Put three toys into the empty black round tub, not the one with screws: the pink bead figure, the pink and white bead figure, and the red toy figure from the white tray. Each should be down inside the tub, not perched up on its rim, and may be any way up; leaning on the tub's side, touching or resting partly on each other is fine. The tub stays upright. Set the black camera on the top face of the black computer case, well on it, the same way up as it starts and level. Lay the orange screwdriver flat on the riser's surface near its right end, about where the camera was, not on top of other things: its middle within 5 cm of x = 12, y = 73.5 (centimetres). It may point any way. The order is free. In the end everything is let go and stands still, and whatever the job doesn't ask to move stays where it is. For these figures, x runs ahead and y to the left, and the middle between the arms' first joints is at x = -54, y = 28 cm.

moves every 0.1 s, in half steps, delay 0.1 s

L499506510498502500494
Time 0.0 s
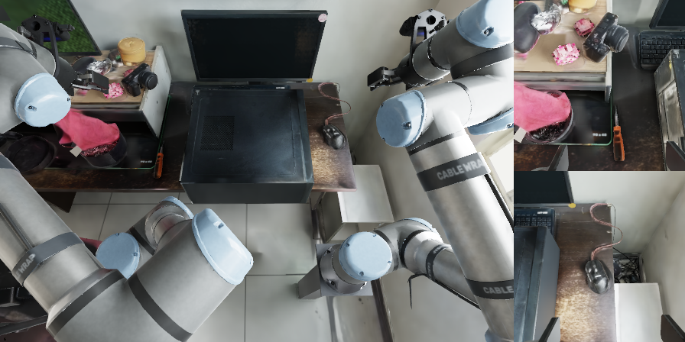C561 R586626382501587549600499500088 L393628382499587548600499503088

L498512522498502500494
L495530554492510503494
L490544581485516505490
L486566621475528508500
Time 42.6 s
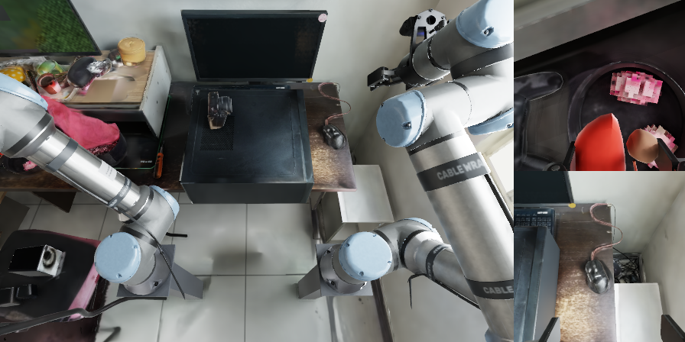C561 R586626382501587549600499500087 L267708396500598518595506468071

L498584500
L500566502
L500544502
L500530502
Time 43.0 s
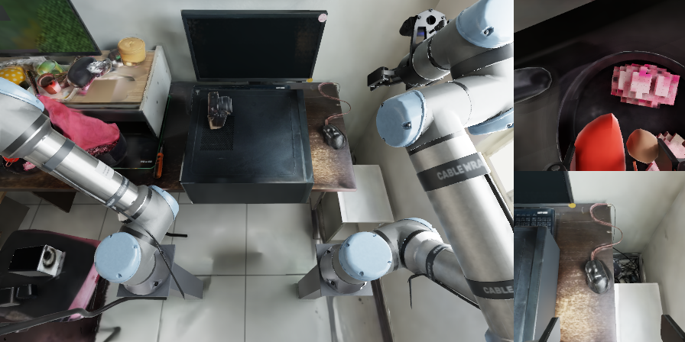C561 R586626382501587549600499500087 L267719396500598519594506467071

L500518502500502500514
L500510500500502500511
L500506500500502500511
L500502500500502500511
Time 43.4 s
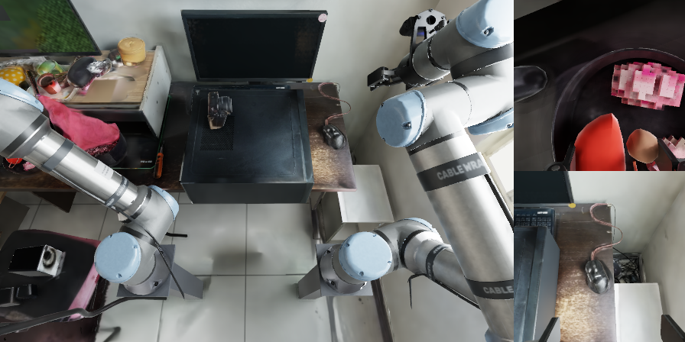C561 R586626382501587549600499500087 L267722396500598519594506467072

L500502500500502500507
hold
hold
hold
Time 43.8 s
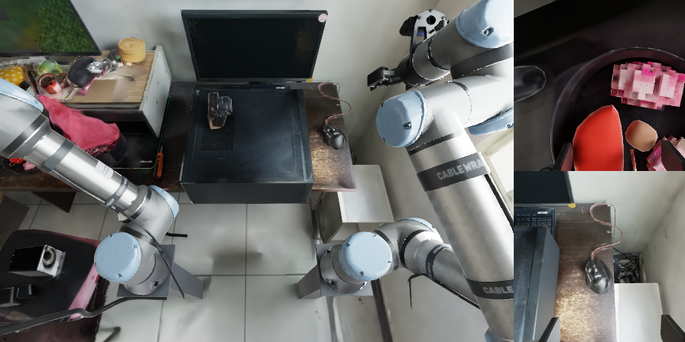C561 R586626382501587549600499500087 L267722396500598519594506466081

hold
hold
L500486500
L500474500
L500438496
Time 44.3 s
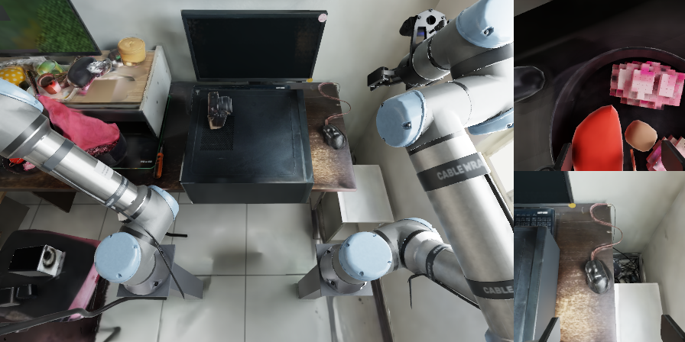C561 R586626382501587549600499500087 L267722396501598519594506466081

L501402494
L518376482500498502462
L535358469500498500462
L575370449500496500462
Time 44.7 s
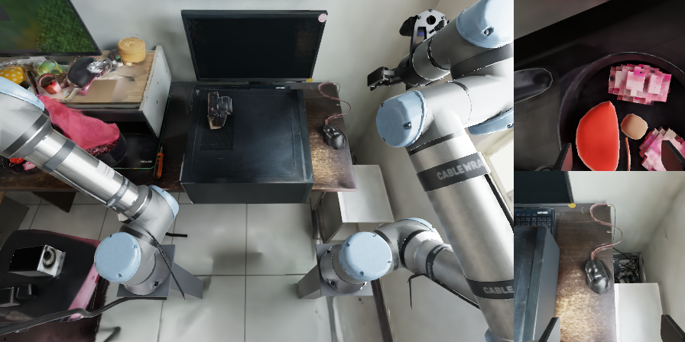C561 R586626382501587549600499500087 L268713395501598519594506466081

L611388432500494500490
L652412424500490500478
L678430421500488498494
L700448425500486498500
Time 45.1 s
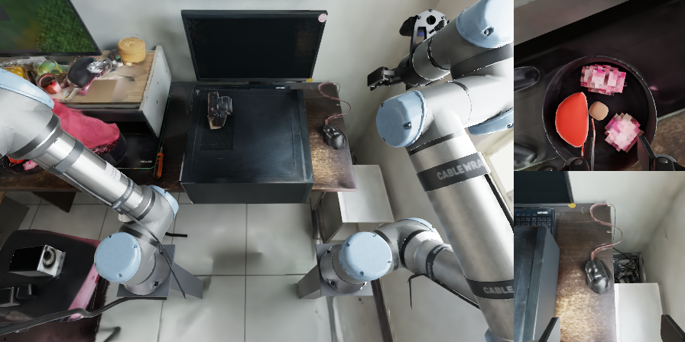C561 R586626382501587549600499500087 L279699388501598519594506467044

L712460430502484498500
L721474441502482498500
L726484452502482498500
L729492460502482498500
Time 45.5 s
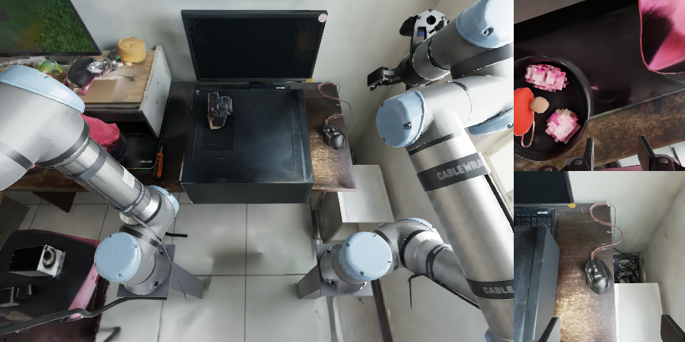C561 R586626382501587549600499500087 L304693379500598519596505473044

L731496464500480498500
L732500466500480498500
L732502468500480498500
L732502468500480498500
